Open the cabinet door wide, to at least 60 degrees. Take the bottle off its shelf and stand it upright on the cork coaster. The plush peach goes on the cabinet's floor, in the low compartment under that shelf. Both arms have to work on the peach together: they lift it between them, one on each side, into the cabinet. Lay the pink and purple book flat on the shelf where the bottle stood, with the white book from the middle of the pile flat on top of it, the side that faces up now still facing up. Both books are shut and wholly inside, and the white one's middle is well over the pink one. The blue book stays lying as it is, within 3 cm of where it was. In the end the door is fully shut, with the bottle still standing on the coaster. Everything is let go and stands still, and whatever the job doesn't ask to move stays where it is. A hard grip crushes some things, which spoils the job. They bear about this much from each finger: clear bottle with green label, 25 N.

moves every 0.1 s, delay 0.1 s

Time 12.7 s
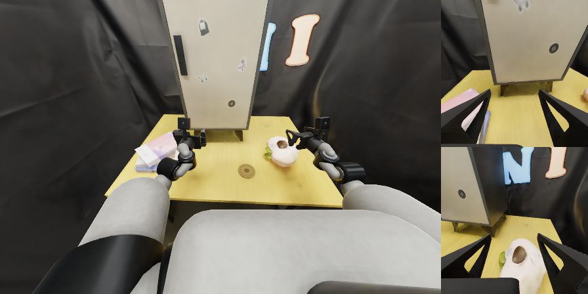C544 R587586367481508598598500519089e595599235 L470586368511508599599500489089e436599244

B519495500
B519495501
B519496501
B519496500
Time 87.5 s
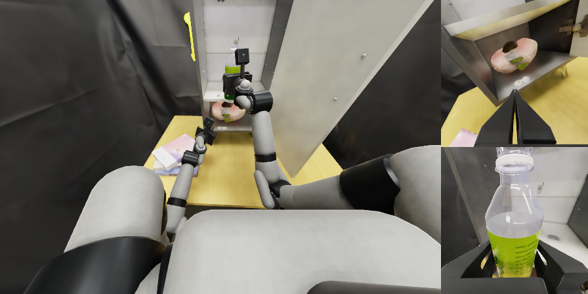C544 R513541396470499595595501530057e546593288 L493602390540511591585532458001e460608259

R508518474499495499500 L486500483505501511507
R511519468500495500500 L482502479505500513506
R510529471498495499500 L481504479505500513507
R511529473498495499500 L481503478505500512507
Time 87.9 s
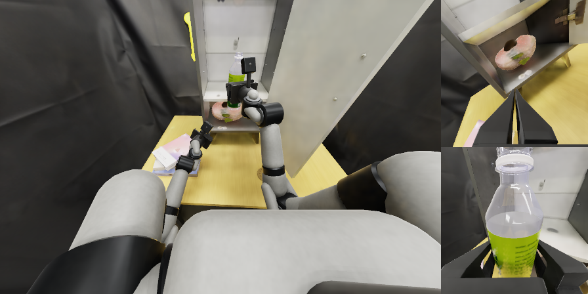C544 R516546386464498593593501536057e551600280 L487602384539511591579546461004e454607253

R511530473499494499500 L478504478505499512505
R507521483499496499500 L487503485503499508500
R508519486499497499500 L488503487502499508505
R509519483500496499500 L485501485504499509505
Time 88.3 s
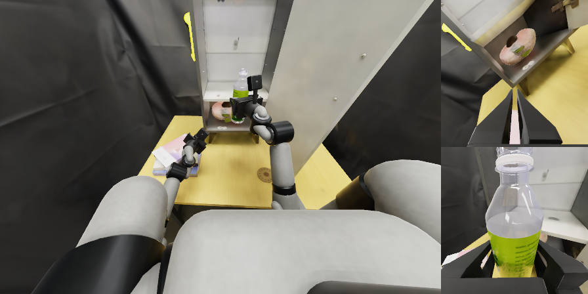C544 R519556378459500591591501541057e560605270 L480603377536511592573559464009e449606245

R512521479500495499500 L480502482504498510507
R512529480498496498500 L482506481503499510505
R513525481500496496500 L483503481504499510507e487492480
R513523482501497496500 L483503481504499510505
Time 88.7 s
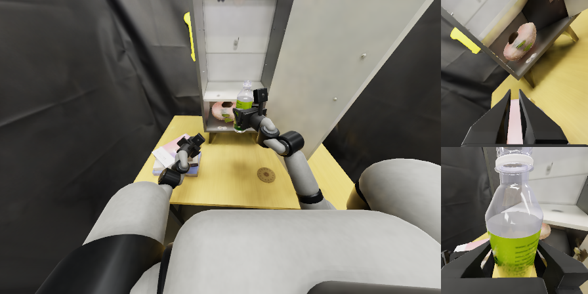C544 R522563370452500588588503548057e583602264 L473603371533510594566569470015e445605238

R514524481500497497500 L484503481503499510507
R512523480499496497500 L483503481503499510506
R512526478499495497500 L482503479504499511511
R513527476500494497500e538456485 L480504477504499512509
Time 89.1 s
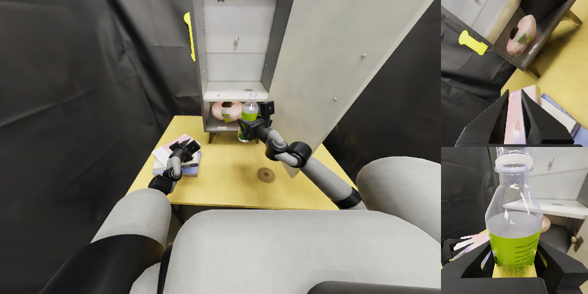C544 R527571362448499586586502552057e607587259 L465603364529509595556579475023e442602231

R514529475500494498500 L480505477504499512506
R509523482499496498500 L487504484503499508500
R508523480498495499500 L487504483503499508509
R510522475499494500500 L483502480504499511509
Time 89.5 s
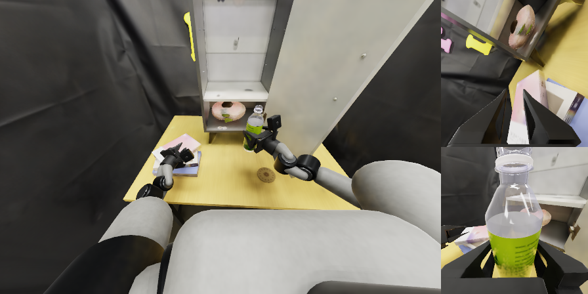C544 R532579354443498582582500557058e618572254 L457604357525507597544588482032e440599222

R513529471498493498500 L478504477504499512506
R508523479498495498500 L488505483502500508500
R508520479499494499500 L486505483502499508508
R510519475501493499500 L482503480503499511508e510499483
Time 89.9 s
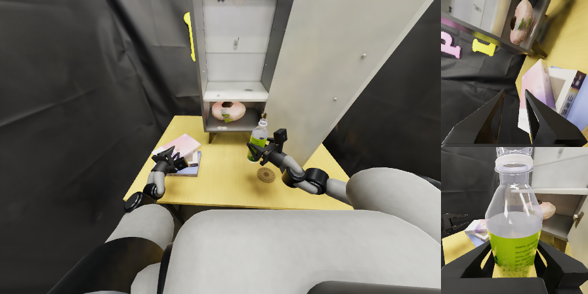C544 R535587346438500578578501562058e622564251 L450604350522506597534593487038e440597217

R513527471499492498500 L477504477504498512506e514499482
R509522479498494498500 L484507484502498507500
R509519478500494498500e503479504 L484508484502498507508
R510519473501492499500 L482505482503499510508
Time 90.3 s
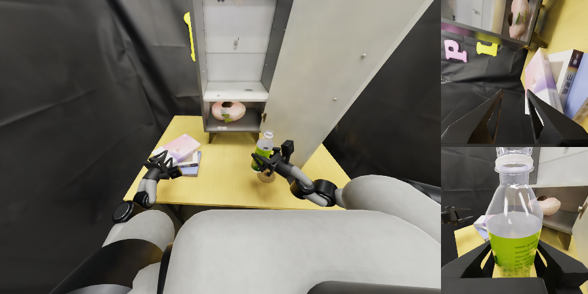C544 R539594337432499573573502568058e625556250 L443605344520504598521598492045e443597211

R513523471500490497500 L477508479503498511506e519504489
R509512481501493498500 L485508484501499507500e524510494
R508515477500493498500 L487510488502498504505
R509519471500492499500 L487513490502498506505
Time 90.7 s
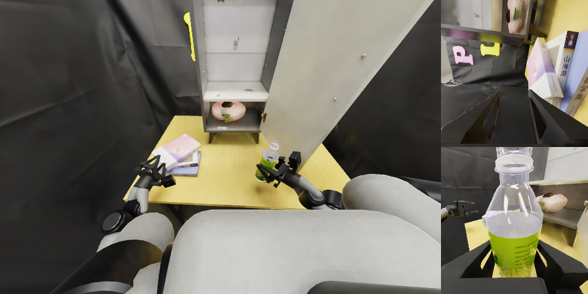C544 R543600329425499567567501575058e625551251 L437607338518501598509600497052e449598208

R513525467499491498500 L486516489502499507500e516508503
R508518475499493499500 L492512492501500505500e520511505
R510515476499492499500 L492515497
R514516472500491499500 L495521500501499502500
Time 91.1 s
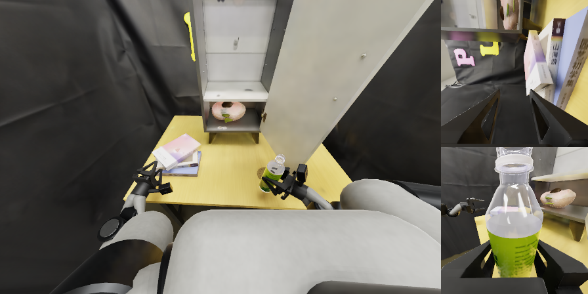C544 R547606319420499559559500580058e626550250 L432612334517501599502600499055e453601209

R519522468499491498500 L496529500e514511514
R522518471499491499500 L499531501e518514517
R527514475499492499500 L500530504
R530513479499493499500 L502529505
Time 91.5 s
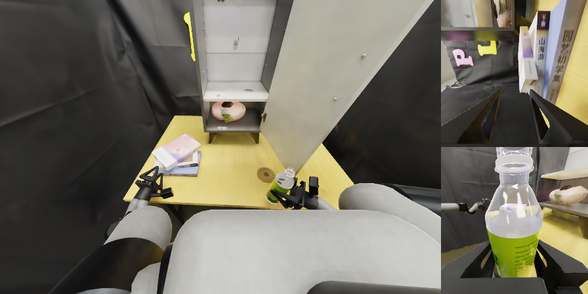C544 R554613309413499550550499587058e626549250 L431623335516501599500600500055e457605214

R531510483499494499500 L501520503
R534507487499495499500 L500512502e512507513
R537504489500496499500 L500508502e515508513
R524504491500497499500 L500506501
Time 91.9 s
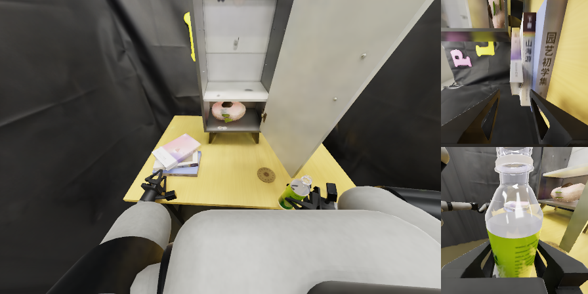C544 R567616304410499544544500590058e626548250 L432631336517500599500600500055e459607218

R524504496 L499503500
R530501499500499500500
R539503501500501498500 Le512504507
R522501499 Le514505509
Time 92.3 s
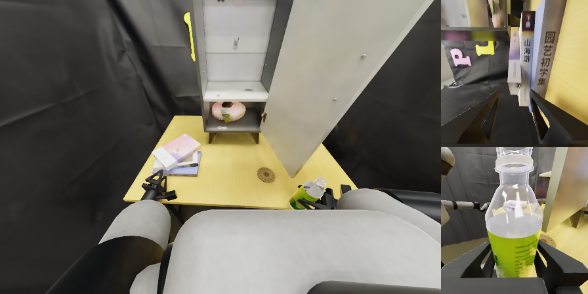C544 R579617304410499544544500590058e626548250 L432631336517500599500600500055e461608220

R522501503499501499500
R528500508500503500500
R536501512500506499500
R520500505 Le511503507
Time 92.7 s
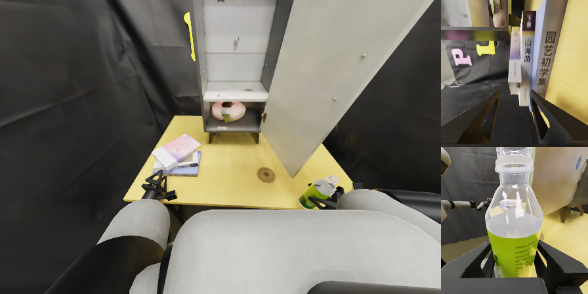C544 R590617306412500548548501588058e626548250 L432631336516499599501600501055e464609222

R515498513500504499500 Le512504509
R517496523500506500500
R519496525500507500500
R511494528501507499500
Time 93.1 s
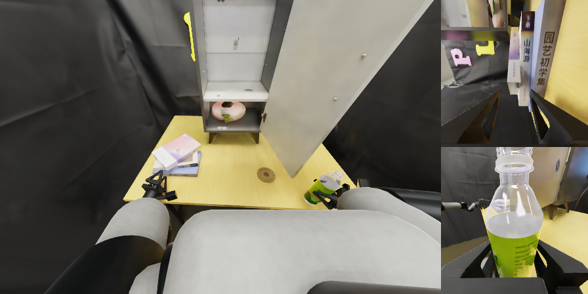C544 R599617314417500556556501583058e626548250 L432632336516500599501600500055e466610224

R505495527500507499500
R501495525500505499500 Le509502507
R499495520501504500500 Le510502508
R498495516501503500500
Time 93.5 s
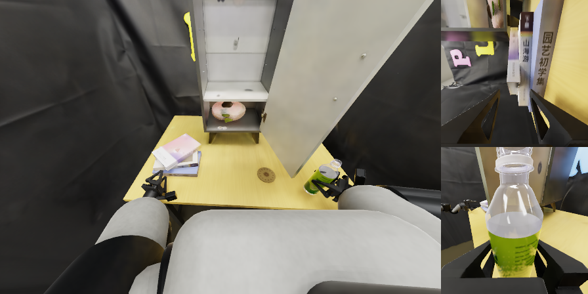C544 R602616323423501564564500577058e626548251 L432632336516500599500600500055e467611224

R497497509
R497497508500501500500
R498497508
R497497508501501500500
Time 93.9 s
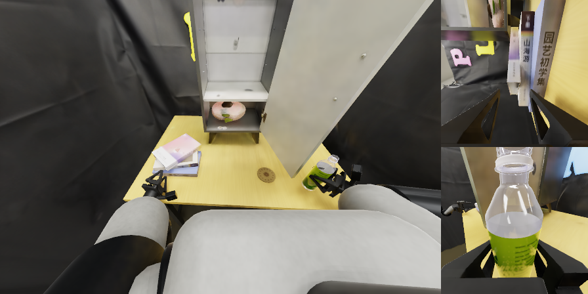C544 R602615327426501567567501574058e626549251 L432632336516500599501600500055e469611225

R498497508 Le507501506
R498497507500501500500 Le507501506
R498497507
R497497505
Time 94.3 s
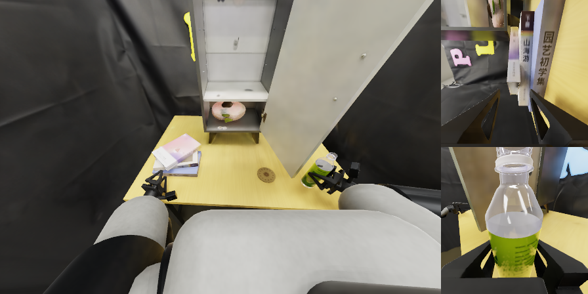C544 R602615330427500569569501573058e626549251 L431632336516500599500600500055e470611226

R498497503
R498498501
R498499500
R498499500
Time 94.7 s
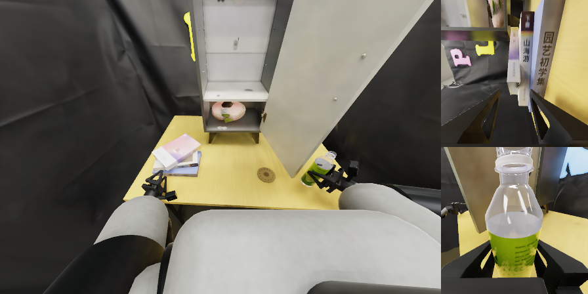C544 R602614331428500569569501572058e626549251 L432632336516500599500600500055e470611227

R498499500
R498499500
hold
hold
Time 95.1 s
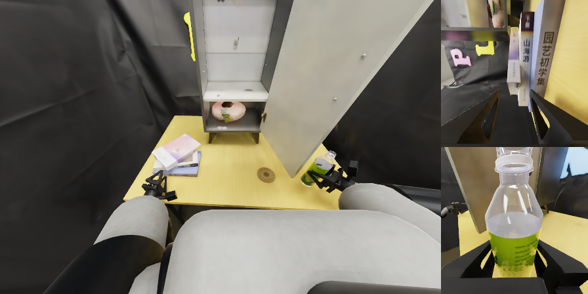C544 R601614331427501568568500573058e626549251 L432632336516500599500600500055e470611227

hold
L501498504
L502498509500500501500
L505497518
L507496525
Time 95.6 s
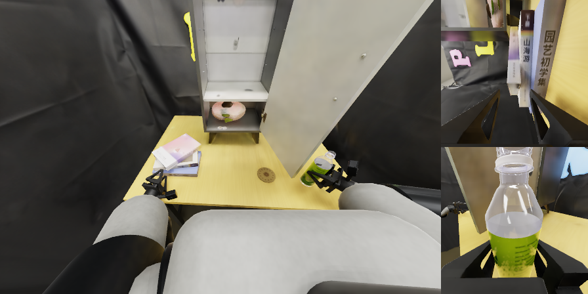C544 R601614331427500568568500573058e626549251 L432632338516501599499600499055e470612228

L509495529
L507495528
L503497516501499500494
L501498506501499500494
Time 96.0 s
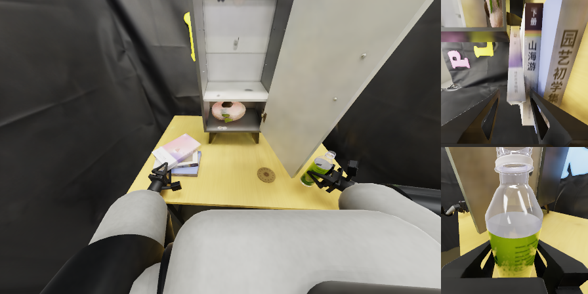C544 R601614331427500568568500573058e626549251 L435630348517500599499600500054e470612234

L499500500501499500495
L500500500
hold
L501497500
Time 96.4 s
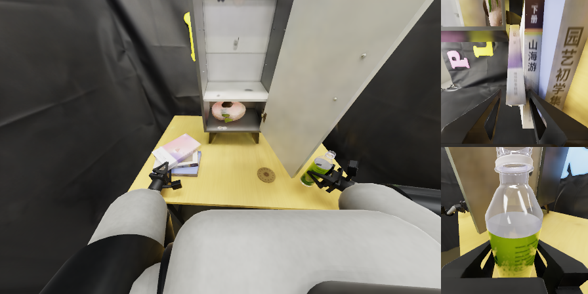C544 R601614331427500568568500573058e626549251 L434631349516501599499600500049e470613235

L501498500501500500460
L500499500500500500460
L500499500500500500463
L500498500500500500470
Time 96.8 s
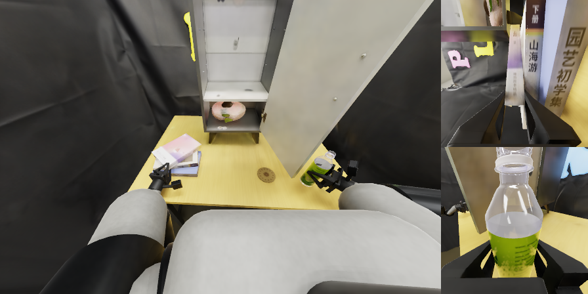C544 R601614331427500568568500573058e626549251 L435631349516500599499600500030e470613235

L500499500500500500470
L500500499500500500470
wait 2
L500496500
L500493500
L499481500
L500468501
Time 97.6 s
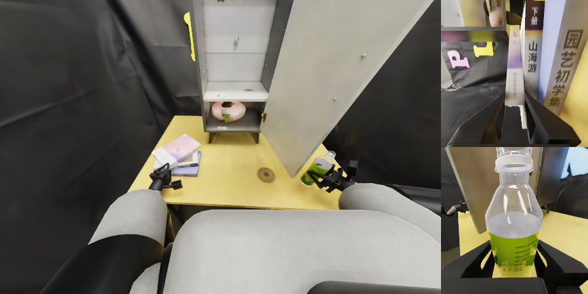C544 R601614331427500568568500573058e626549251 L435631348516501599499600499030e470613234

L496459501502505500490
L494452502504509500490
L488444505505515501490
L485439508505519501490
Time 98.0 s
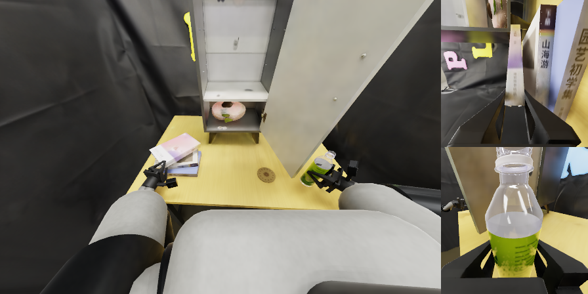C544 R601614331427500568568500573058e626549251 L433622347522505597501600495030e467611234

L491439508505520501490
L499440506505519501490
L515441504505519501490e456479504
L524441504504517501490e461479501
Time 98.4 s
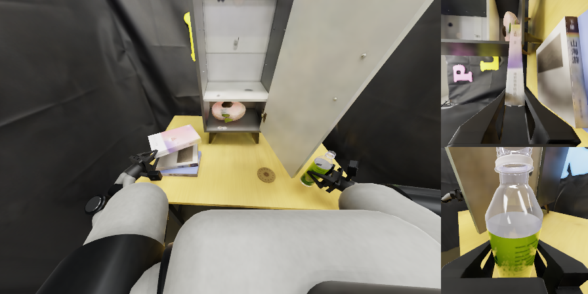C544 R601614331427500568568500573058e626549251 L430604348545504589500600496030e449606237

L535441504504517500490
L541443503504516499490
L543448504503514500490
L545449505504513500490
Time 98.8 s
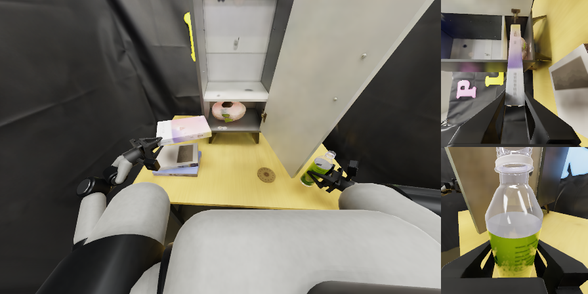C544 R601614331427500568568500573058e626549251 L443587349563504578499600496030e437599237

L540456507504511499490
L536462507504509499490
L532467507503507499490
L534469507504506499490
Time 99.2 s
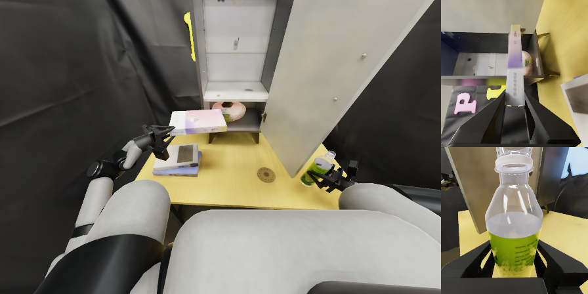C544 R601614331427500568568500573058e626549251 L458577352573505569497600496030e433596241

L536470508504505498490
L536471509504505499490
L522478505504503499490
L522478506504502499490
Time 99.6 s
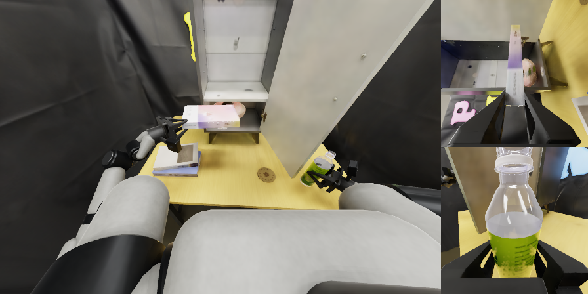C544 R601614331427500568568500573058e626549251 L471571355577505564497600496030e432596245

L528478509504502498490
L538475510504504498490
L525476504505504498490
L521476506504502498490
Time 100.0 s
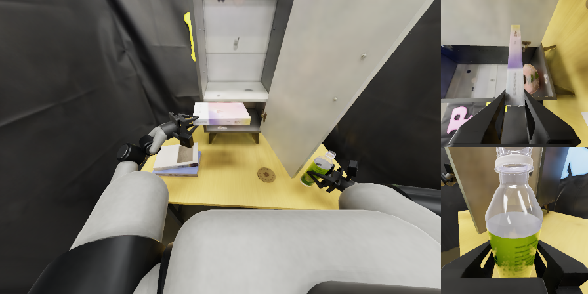C544 R601614331427500568568500573058e626549251 L482569358579505562497600496030e433596250

L522478507504502499490
L526478506504503499490
L521477503505503498490
L516478504504501498490
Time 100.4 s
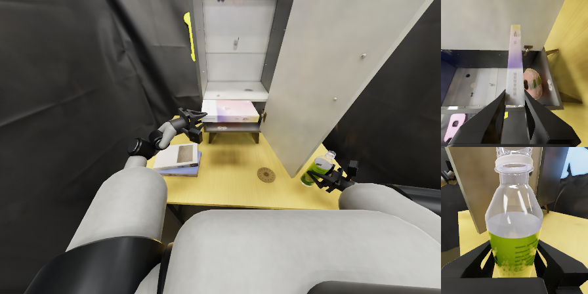C544 R601614331427500568568500573058e626549251 L490567361580505560497600496030e435596254

L511481502504501498490
L511481500504502498490
L510481500504502498490
L510481501504501498490
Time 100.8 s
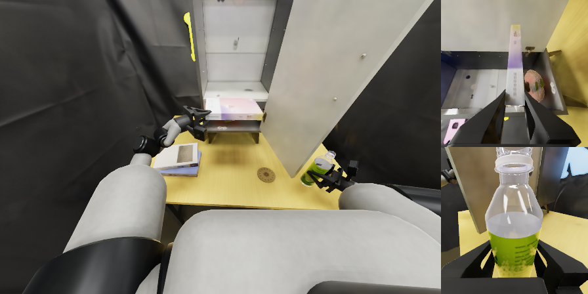C544 R601614331427500568568500573058e626549251 L493566363580504560497600497030e436596257

L509482501503501499490
L509482501503502499490
L510481500504502498490
L506482500504501498490
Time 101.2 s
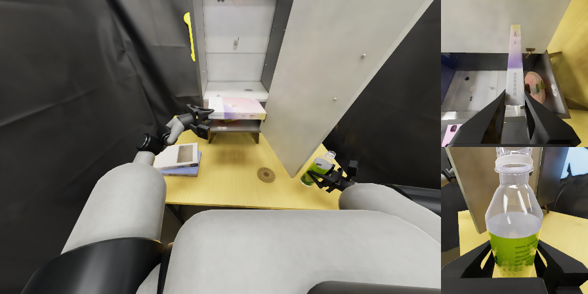C544 R601614331427500568568500573058e626549251 L496565363581505559496600496030e436596258

L503484500504500498490
L502484499504501498490
L502483498504501497490
L502483498504501497490
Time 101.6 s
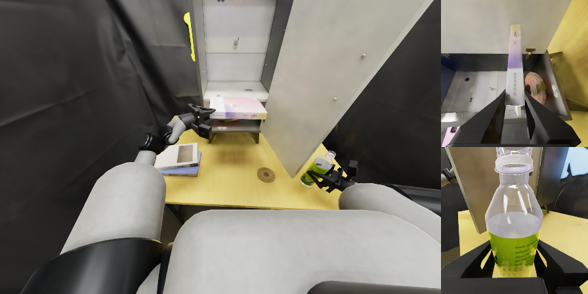C544 R601614331427500568568500573058e626549251 L497565364581505559496600497030e437596259

L502483498504501497490
L502485498503501498490
L502489498
L500494499
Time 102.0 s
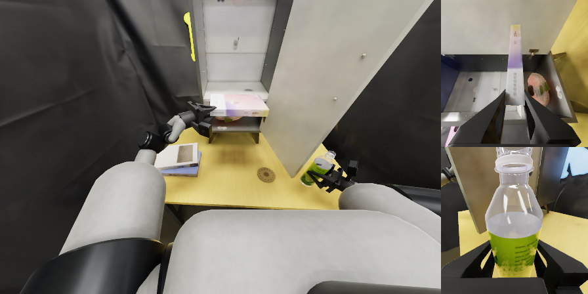C544 R601614331427500568568500573058e626549251 L498562363581502558498600499030e437596260

L499498500
L499498500
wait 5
L502501508
L504501515500498499490
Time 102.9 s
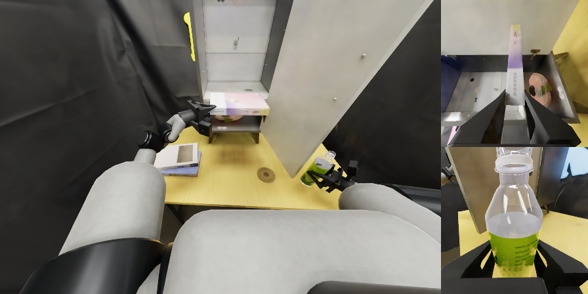C544 R601614331427500568568500573058e626549251 L498561364581502558498600500030e437596261

L507501528500497500490
L511500534500497500490
L509499532500496500490
L508496531501497500490
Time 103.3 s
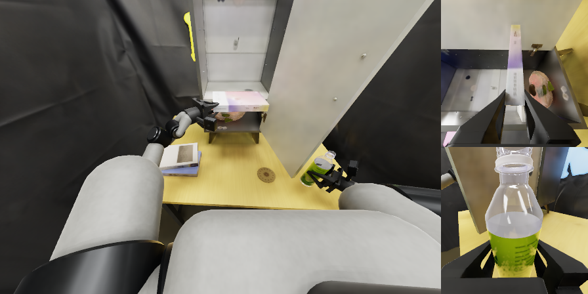C544 R601614331427500568568500573058e626549251 L501563374579502561499600498030e440595268

L509498533501497500490
L508499531
L508498530
L506497534
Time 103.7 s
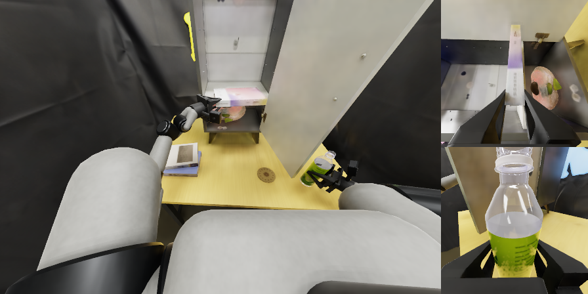C544 R601614331427500568568500573058e626549251 L503563386576501565500600498030e445592277

L505496528
L506495527
L506496530502502501490
L504498526
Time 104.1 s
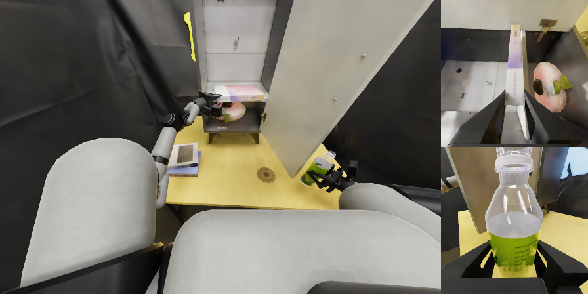C544 R601614331427500568568500573058e626549251 L504564401576501565500600498030e449585288

L503498521501502501490e505476522
L505501520502504501490e507473523
L503506515501502502514
L503505506501501501514
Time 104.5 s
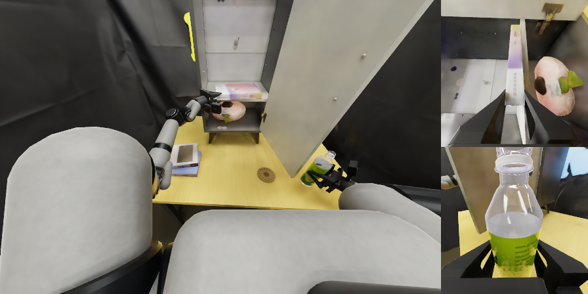C544 R601614331427500568568500573058e626549251 L503566408577500564501600499030e451578295

L503505501500501501532
L501510501498501503522
L501514501497500504513
L502517501496500504500
